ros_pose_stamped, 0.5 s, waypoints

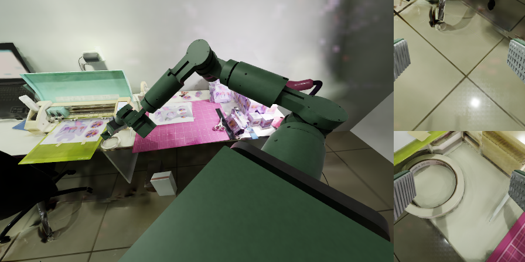R 758 -144 74, 71 5 -71, 7 -100 0, 83. L 605 435 -214, 72 2 -69, 0 -100 -3, 85. Base. Head -49 46. Camera 92 -42 581, 47 -54 -70, -76 -65 -1
right_pose: {position: {x: 0.7577, y: -0.1440, z: 0.0744}, orientation: {x: -0.923, y: -0.030, z: -0.384, w: 0.013}}
right_gripper: {position: 0.0827}
left_pose: {position: {x: 0.6049, y: 0.4349, z: -0.2138}, orientation: {x: -0.920, y: 0.004, z: -0.391, w: 0.014}}
left_gripper: {position: 0.0852}
base: {forward: 0.0000, left: 0.0000, turn_left: 0.000}
head: {pan: -0.854, tilt: 0.798}

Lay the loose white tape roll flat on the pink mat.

right_pose: {position: {x: 0.7924, y: -0.1416, z: 0.0184}, orientation: {x: -0.924, y: -0.030, z: -0.382, w: 0.013}}
right_gripper: {position: 0.0852}
left_pose: {position: {x: 0.6047, y: 0.4351, z: -0.2138}, orientation: {x: -0.920, y: 0.003, z: -0.391, w: 0.014}}
head: {pan: -0.851, tilt: 0.798}
